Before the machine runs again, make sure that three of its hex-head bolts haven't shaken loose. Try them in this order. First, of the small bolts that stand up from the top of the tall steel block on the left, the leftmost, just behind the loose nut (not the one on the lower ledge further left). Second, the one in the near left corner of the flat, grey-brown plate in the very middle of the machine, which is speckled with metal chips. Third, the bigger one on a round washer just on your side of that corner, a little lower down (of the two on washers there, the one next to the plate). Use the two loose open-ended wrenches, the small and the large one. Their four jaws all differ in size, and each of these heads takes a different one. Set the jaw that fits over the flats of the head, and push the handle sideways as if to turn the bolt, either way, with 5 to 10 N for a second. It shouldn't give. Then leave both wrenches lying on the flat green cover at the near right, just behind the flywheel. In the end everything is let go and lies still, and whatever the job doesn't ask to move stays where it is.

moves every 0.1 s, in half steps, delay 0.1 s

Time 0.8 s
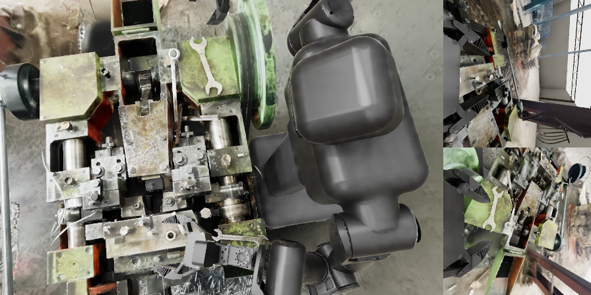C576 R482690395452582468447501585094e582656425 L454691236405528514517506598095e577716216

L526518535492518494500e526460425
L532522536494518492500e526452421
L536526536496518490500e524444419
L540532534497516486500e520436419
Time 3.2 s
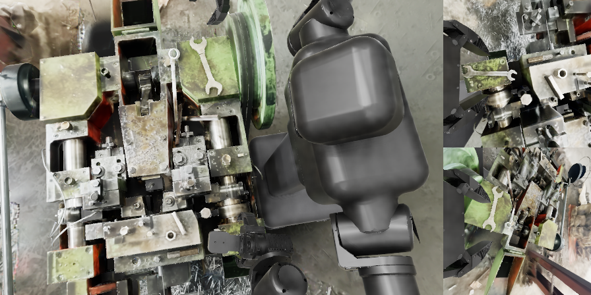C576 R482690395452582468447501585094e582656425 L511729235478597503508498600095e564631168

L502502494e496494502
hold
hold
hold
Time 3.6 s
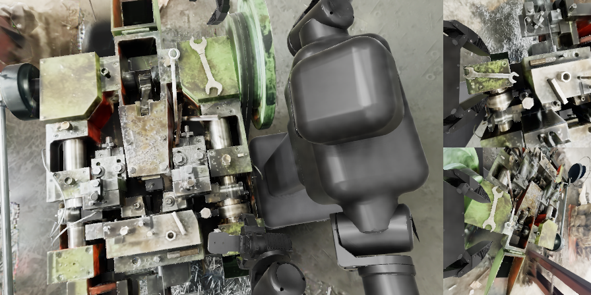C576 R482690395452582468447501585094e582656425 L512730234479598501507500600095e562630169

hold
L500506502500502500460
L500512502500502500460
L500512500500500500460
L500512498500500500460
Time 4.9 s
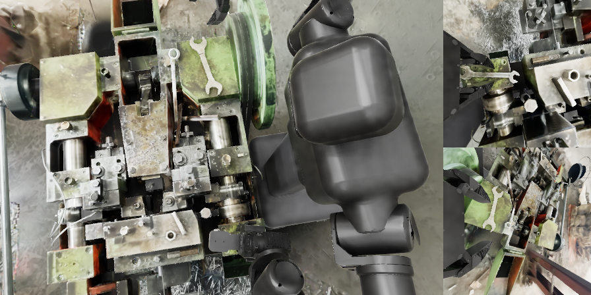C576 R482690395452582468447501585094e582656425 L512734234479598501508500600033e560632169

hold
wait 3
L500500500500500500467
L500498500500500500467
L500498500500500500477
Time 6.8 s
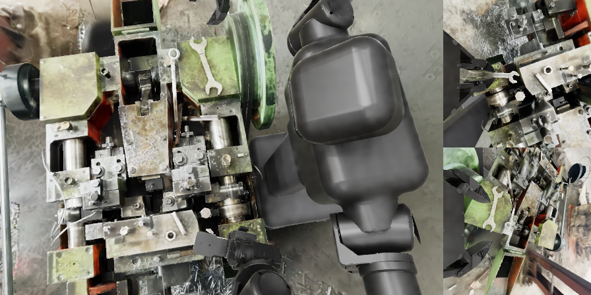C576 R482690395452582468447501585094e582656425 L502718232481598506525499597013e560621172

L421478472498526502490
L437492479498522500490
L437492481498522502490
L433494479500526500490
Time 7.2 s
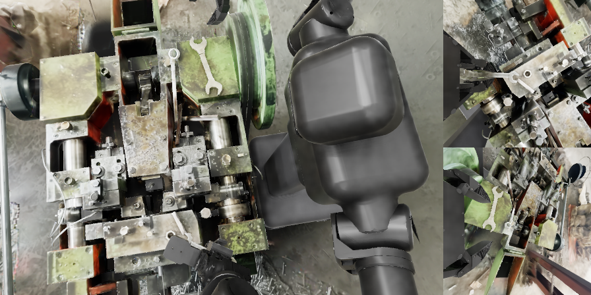C576 R482690395452582468447501585094e582656425 L487714226481598509543500590013e551614177

L439494481500522500490
L441494481500522502490
L443496483500522500490
L449496484500518500490
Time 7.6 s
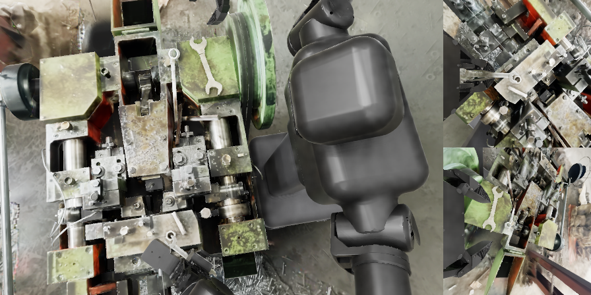C576 R482690395452582468447501585094e582656425 L475713222483598512559500581013e544614180

L463498490500514500490
L470502493500510500490
L474506495500510500490
L478508495500508500490
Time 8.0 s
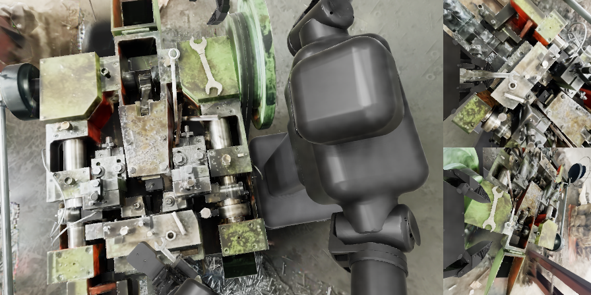C576 R482690395452582468447501585094e582656425 L467713220485598514567500574013e540613182

L482506497500506500490
L484504497500506500490
L486504497500506500490
L486506497
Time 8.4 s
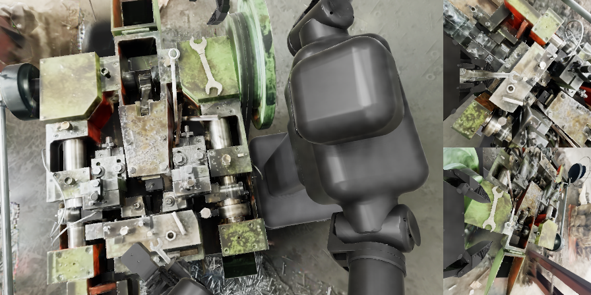C576 R482690395452582468447501585094e582656425 L464714219485598515571500571013e537614184

L488508497500504500490
L492506496
L496504498
hold
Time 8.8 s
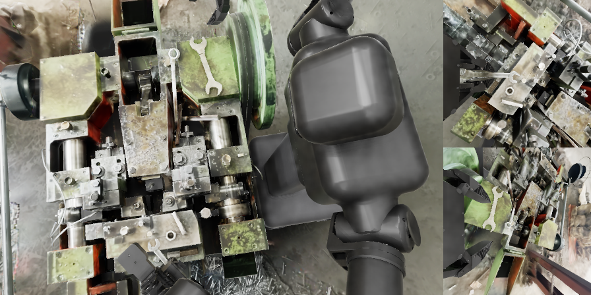C576 R482690395452582468447501585094e582656425 L462714218486598515572500569013e536614184

hold
hold
L498502506
L496504510
L495504514
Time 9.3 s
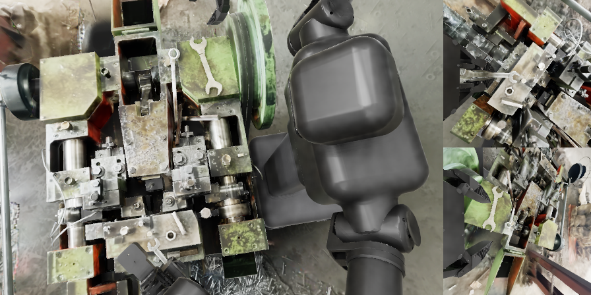C576 R482690395452582468447501585094e582656425 L462715218486598515572500569013e535614185

L493500514
L493500514
L492498510
L492498508
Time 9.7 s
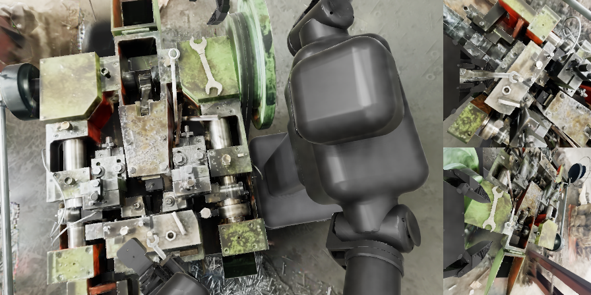C576 R482690395452582468447501585094e582656425 L461716221486598515572500569013e533614186

L492498508
L494500510
L495500514
L493498516
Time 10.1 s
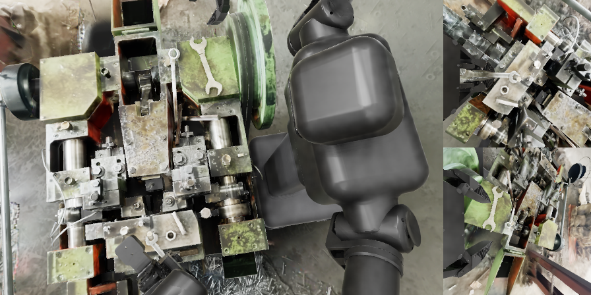C576 R482690395452582468447501585094e582656425 L460716222486598515572500569013e532614187

L495498512
L496498506
hold
hold
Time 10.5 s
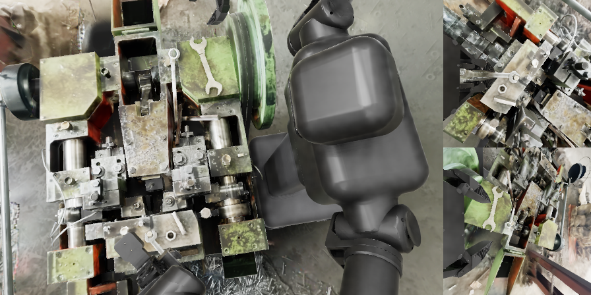C576 R482690395452582468447501585094e582656425 L459715224486598515572500569013e531614188

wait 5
L494498496498504502490
L490498492498506502490
L488498491500506500490
L486498491500506500490
L483496489498506502490
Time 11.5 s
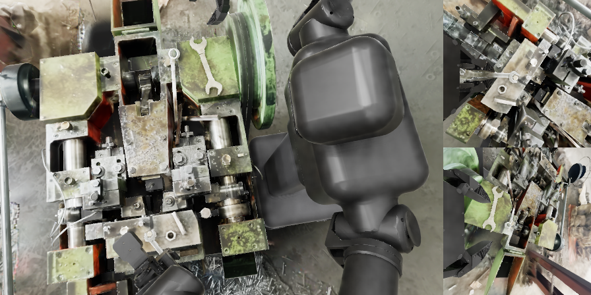C576 R482690395452582468447501585094e582656425 L458715224487598516575499566013e530614188

L485496489
L488496491
L490496490
L490496490
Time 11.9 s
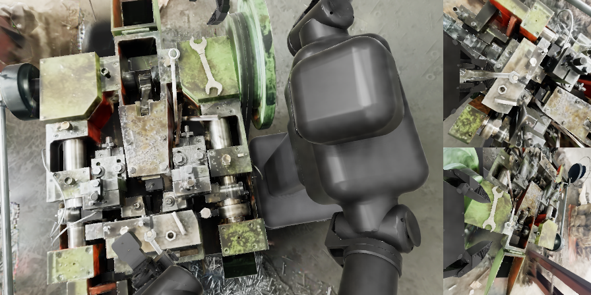C576 R482690395452582468447501585094e582656425 L458715224488598516577499564013e530614189

L490496490
L490496490
L490496490
L490496490
L490496490
L490496490
L490496490
L490496490
L490496490
L490496490
L490496490
L490496490
L485496489498508504490
L479496485498518504490
L481496487498514504490
L481496487498512504490
L479496487498516504490
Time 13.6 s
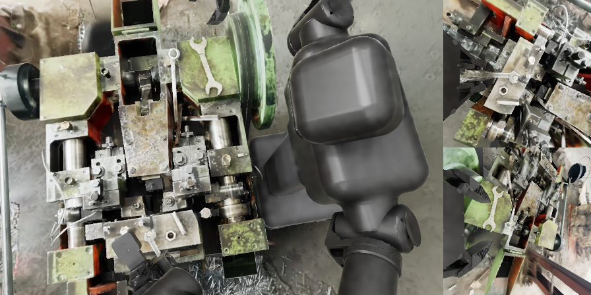C576 R482690395452582468447501585094e582656425 L456715223489598518583499556013e530614189

L483496489498510502490
L488496491
L490496492
L490496492
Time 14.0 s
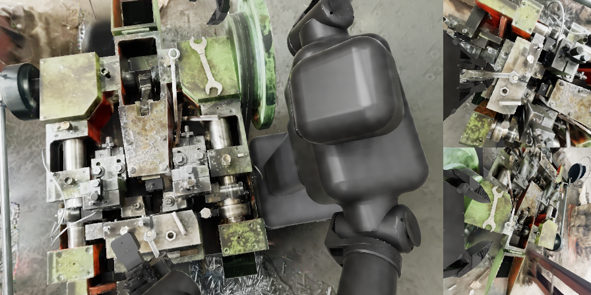C576 R482690395452582468447501585094e582656425 L455715222491598518586499550013e529614189

L490496492
L490496492
L490496492
L490496492
L490496492
L490496492
L490496492
L490496492
L490496492
L490496492
L506498502498484504490
L522500509498468504490
L518490505500480502490
L508484498500494500490
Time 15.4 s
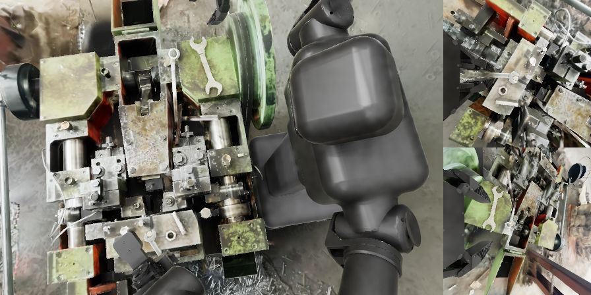C576 R482690395452582468447501585094e582656425 L457715223487598516579501561013e531613188

L504478492
L506472490
L495480520500510502490
L487492553500520500490
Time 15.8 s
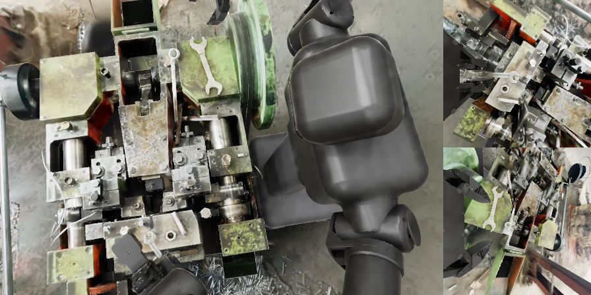C576 R482690395452582468447501585094e582656425 L458711223487598516579501562013e532612189

L483496571500524500490
L488498543500514500490
L488500543500516500490
L485500557500520500490
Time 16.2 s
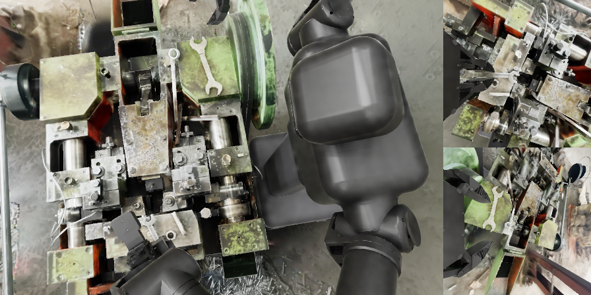C576 R482690395452582468447501585094e582656425 L455710234489598518586501551013e527610194

L481500571500524500490
L488500541500514500490
L488500543500514500490
L483500557500520500490
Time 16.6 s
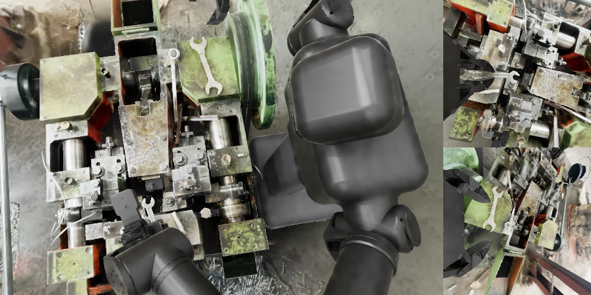C576 R482690395452582468447501585094e582656425 L452710245491598519592501539013e521609201

L482500573500526500490
L488502541500514500490
L488502541500514500490
L483504555500520500490
